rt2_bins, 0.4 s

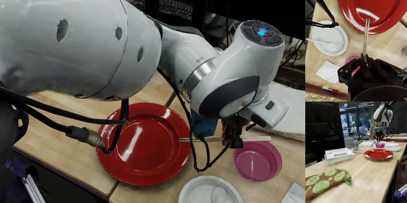R 525 -68 86, 4 0 -100, 62 78 3, 12. Camera 142 -252 719, 39 48 -78, 78 -63 0

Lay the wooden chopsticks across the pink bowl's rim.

0 141 103 125 129 131 118 254
